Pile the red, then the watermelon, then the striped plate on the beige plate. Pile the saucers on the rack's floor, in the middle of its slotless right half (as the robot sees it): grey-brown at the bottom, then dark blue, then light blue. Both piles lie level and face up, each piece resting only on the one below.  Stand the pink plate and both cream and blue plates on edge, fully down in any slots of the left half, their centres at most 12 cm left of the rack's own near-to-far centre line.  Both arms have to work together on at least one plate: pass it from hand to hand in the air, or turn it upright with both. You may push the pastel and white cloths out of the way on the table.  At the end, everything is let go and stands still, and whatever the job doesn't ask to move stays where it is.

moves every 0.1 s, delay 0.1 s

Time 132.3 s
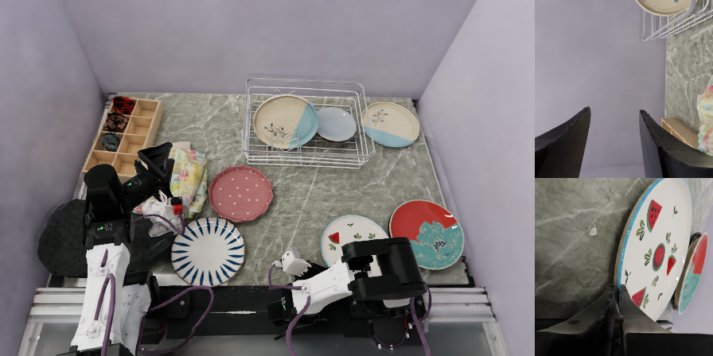C559 R553735322527555579546421540007 L452670369569512571499599484050

R505452512504496488493
R507445517505496486493
R510441521505496483493
R513443524506496480493
R513445524506494480493
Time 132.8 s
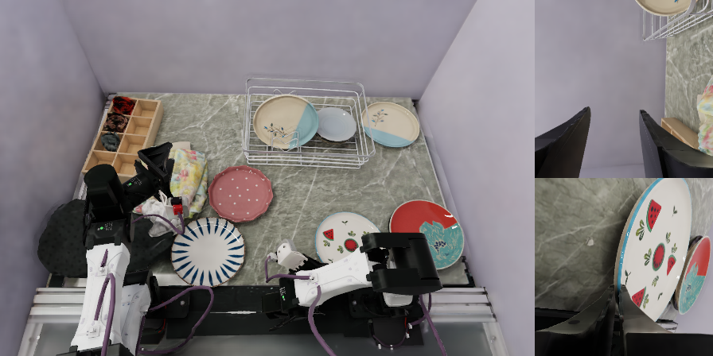C559 R548728324525559577552425541007 L452670369569512571499599484050

R514454520507493480493
R515460517508493481493
R515465514508493482493
R514467514509493484493
R513467514509493484493
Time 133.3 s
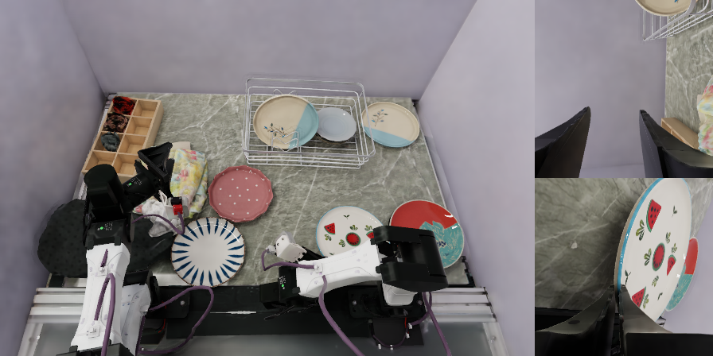C559 R548724325527559576549424542007 L452670369569512571499599484050

R512468514509494485493
R512469513509494486493
R513472512508495487493
R514478509506496488493
R513483506505497489493
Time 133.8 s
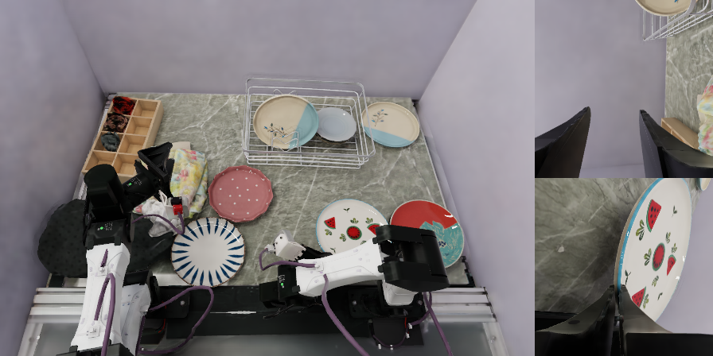C559 R549719328527554580543419540007 L452670369569512571499599484050

R510488504503498491493
R508492502501499494493
R506496500500500496493
R503499499
R502501499
